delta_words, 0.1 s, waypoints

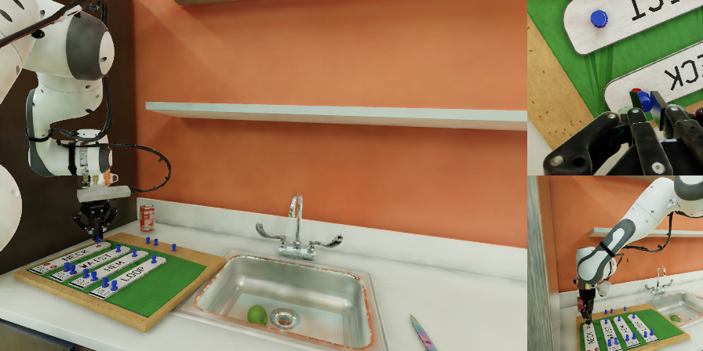R -532 357 808, 0 100 1, -69 1 -72, 12. Camera 532, 1 16 99, 100 -5 0

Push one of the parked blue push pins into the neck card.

R left 1 up 1 away 2 tipnear 1 close 12
